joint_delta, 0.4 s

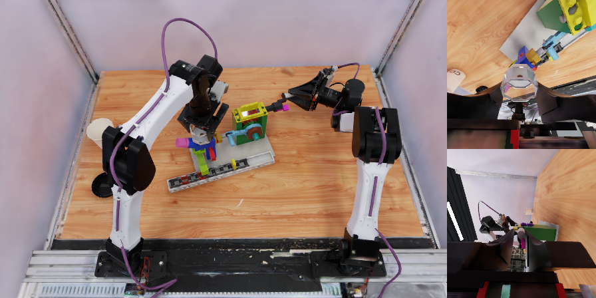R joints -6 137 80 63 -69 94, 512 -185 149, 44 90 4, 6 1 -100, 25. L joints -30 119 118 -78 -1 -2, 355 106 165, 16 -7 -98, -46 -89 -1, 66. Camera -179 3 955, 51 4 -86, 1 -100 -4

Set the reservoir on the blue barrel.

R500500500500500500499 L495507501494541718459
